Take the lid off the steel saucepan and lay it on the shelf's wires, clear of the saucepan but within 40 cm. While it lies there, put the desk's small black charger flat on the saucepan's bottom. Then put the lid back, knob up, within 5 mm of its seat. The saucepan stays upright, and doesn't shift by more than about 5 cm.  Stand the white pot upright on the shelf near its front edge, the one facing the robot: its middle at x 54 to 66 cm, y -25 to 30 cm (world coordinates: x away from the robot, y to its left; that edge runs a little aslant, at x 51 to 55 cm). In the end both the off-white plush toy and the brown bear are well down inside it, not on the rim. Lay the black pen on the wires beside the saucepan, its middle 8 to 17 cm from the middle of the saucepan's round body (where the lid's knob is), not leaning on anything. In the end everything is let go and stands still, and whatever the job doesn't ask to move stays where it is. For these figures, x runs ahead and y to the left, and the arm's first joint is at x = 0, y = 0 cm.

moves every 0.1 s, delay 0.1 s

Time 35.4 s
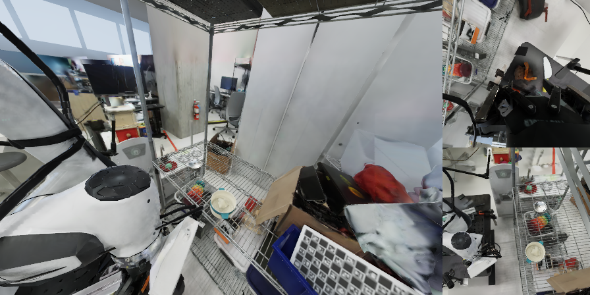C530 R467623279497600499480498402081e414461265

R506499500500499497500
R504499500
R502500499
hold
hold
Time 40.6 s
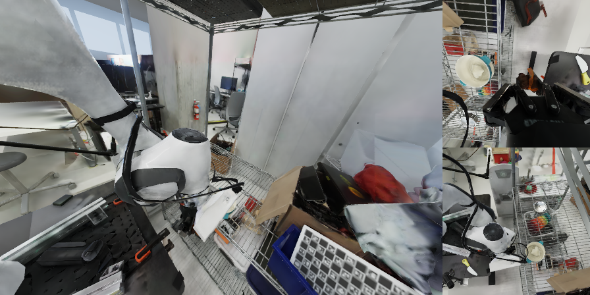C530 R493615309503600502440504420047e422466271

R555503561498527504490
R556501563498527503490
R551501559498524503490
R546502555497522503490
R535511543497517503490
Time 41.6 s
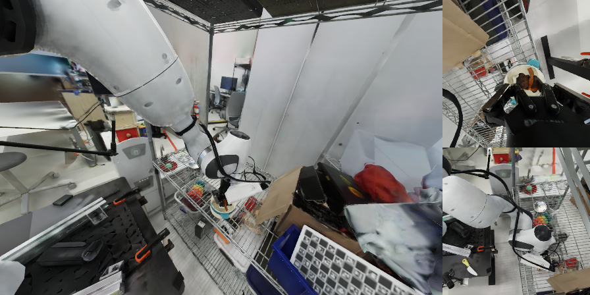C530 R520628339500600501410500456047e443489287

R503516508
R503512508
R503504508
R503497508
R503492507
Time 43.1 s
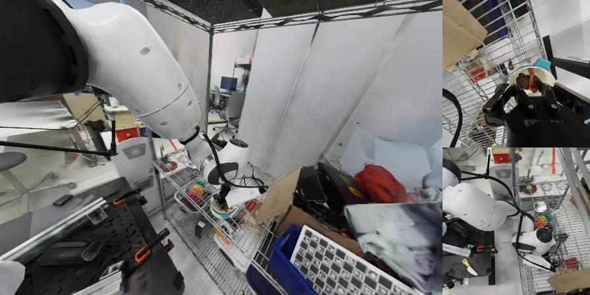C530 R522635342501600500410501456047e446496291

R496499500
R498499500
hold
hold
hold
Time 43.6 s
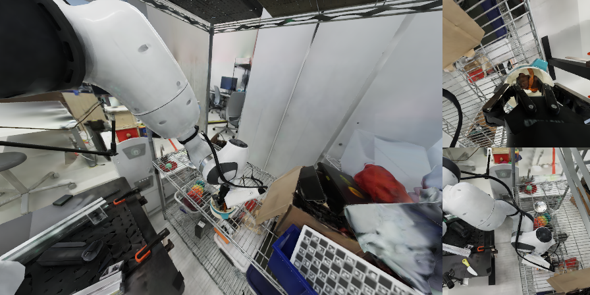C530 R520635341500600499410500456047e446495291

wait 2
R500500501501500500516
R500500502501500500516
R500500502501500500516
R500500501501500500509
hold
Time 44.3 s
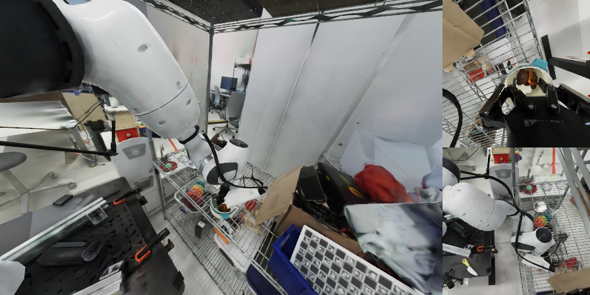C530 R520635341500600500410500456063e446495290

hold
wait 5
R501490501
R501480501
R500462501
R498447501
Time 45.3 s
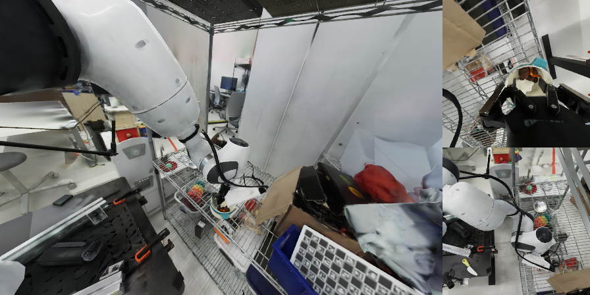C530 R521633342500600501410501457062e445493290

R491444507499499501500
R484446514498498501500
R473462529498497501500
R465477541498497501500
R458492554498497501494
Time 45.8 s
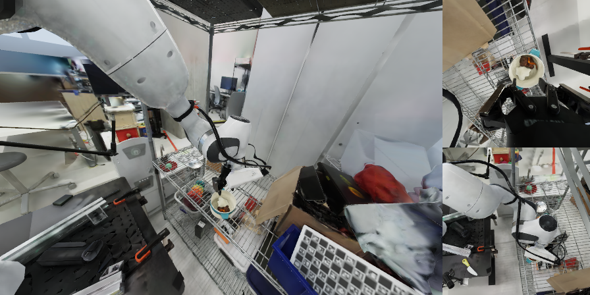C530 R519615346501600502411502455062e439484288

R455500563498498501494
R455503566497498501494
R457503567497498500500
R461504567497498500500
R466505569497498499500
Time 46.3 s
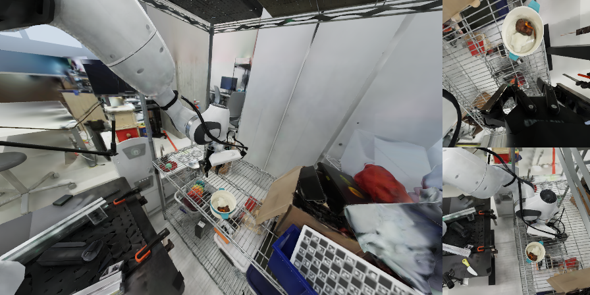C530 R499612372499600503414501448054e433483297

R469507570497498499495
R470509571496498499495
R470510572496498499494
R471510573496498498500
R473514571497498498500
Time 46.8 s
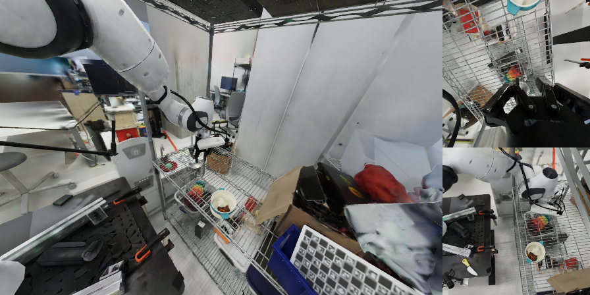C530 R482611397498600503417500444047e429487308

R475519569497498498500
R483531556497499498500
R490542545497500497500
R500547530497501497500
R507547518497502497500
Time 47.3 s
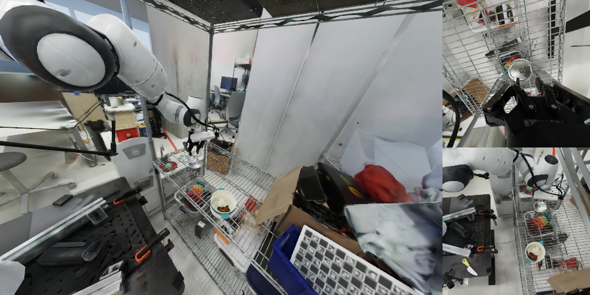C530 R469615417497600503420500440046e426497318

R512535511497502497500
R514522508497502496500
R513511508498502495500
R511506507498502495500
R510505506498502495500
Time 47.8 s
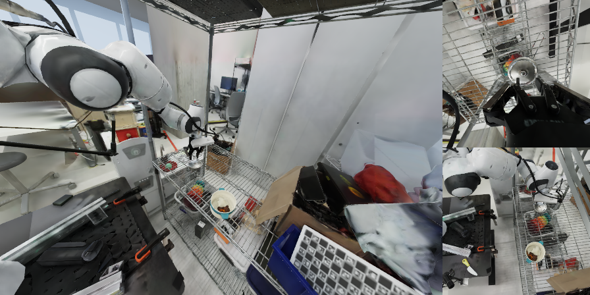C530 R469626420496600502420498440046e428506322

R509506505497502496500
R507507504498501496500
R504506503498501498500
R503504502
R502501500
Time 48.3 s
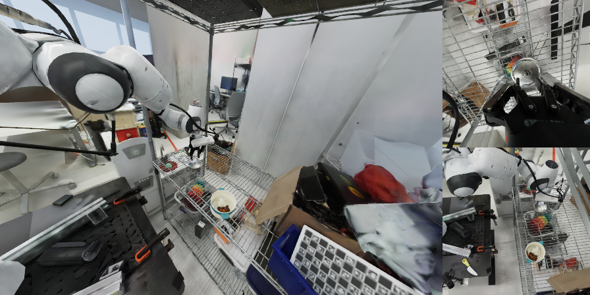C530 R471627421500600501419500441046e427508324

R502498499
R501497499
R499498499
R498498498
R498499498
